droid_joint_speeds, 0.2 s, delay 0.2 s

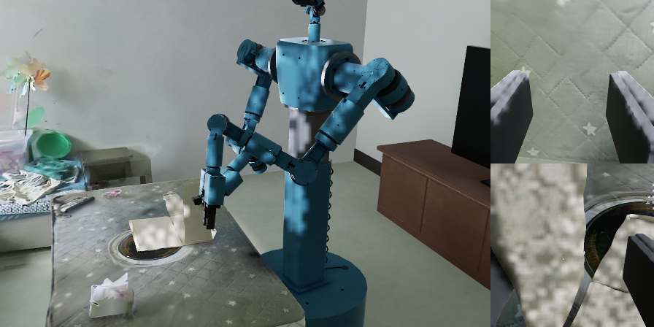R joints 119 -101 10 73 -37 -64 -93, 506 42 151, 87 27 -40, 24 -96 -14, 51. L joints -130 -96 127 -82 -6 114 -21, 600 297 202, 19 15 -97, -24 -95 -20, 35. Torso joints 201. Base. Camera 1185 1495 877, -48 -81 -34, -86 51 0

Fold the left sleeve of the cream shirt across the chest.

[-0.24, 0.12, 0.20, -0.04, -0.15, 0.17, 0.66, 0.04, -0.01, 0.03, 0.10, -0.01, -0.13, -0.02, -0.08, 0.50, 0.000, 0.000, 0.000, 0.00]
